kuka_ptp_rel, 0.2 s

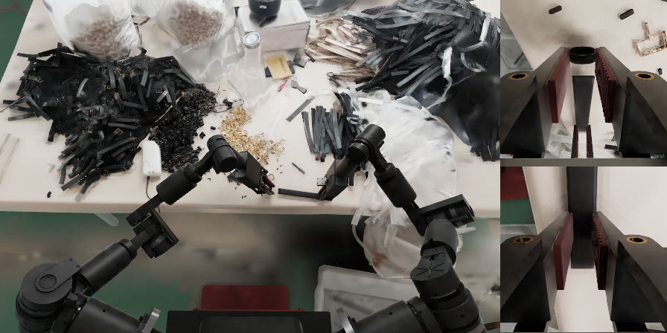R joints -63 58 88 -109 58 117 -35, 424 -278 22, 0 7 -100, 99 -11 -1, 15. L joints 25 106 -72 -60 -41 87 -145, 445 -84 28, -6 -50 -86, 99 -10 0, 21. Camera 4 13 1195, 41 -2 -91, 1 -100 2

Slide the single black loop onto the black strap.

R: PTP_REL {A1 0.85, A2 0.88, A3 -0.88, A4 0.38, A5 -0.74, A6 0.05, A7 0.44}
R: GRIP(10.2)
L: PTP_REL {A1 -0.24, A2 -0.03, A3 -0.10, A4 0.60, A5 -0.35, A6 -0.18, A7 0.77}
L: GRIP(16.4)
